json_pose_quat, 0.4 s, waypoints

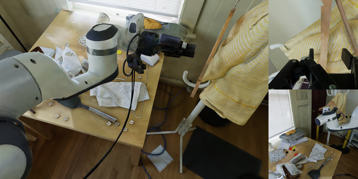R 711 44 475, 28 -95 13, 50 3 -86, 55. Camera 301 -46 868, 41 31 -85, 62 -79 1
{"arm": {"position": [0.711, 0.044, 0.475], "rotation": [0.292, 0.075, 0.655, -0.693], "gripper": 0.055}}

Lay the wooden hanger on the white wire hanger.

{"arm": {"position": [0.723, -0.014, 0.480], "rotation": [0.294, 0.065, 0.662, -0.686], "gripper": 0.048}}
